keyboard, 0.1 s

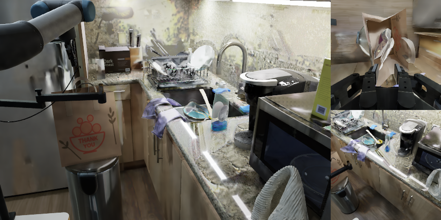R -416 285 1227, 4 98 18, -24 -17 96, 30. Camera 601, 0 39 92, 100 0 0

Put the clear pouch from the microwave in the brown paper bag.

esc
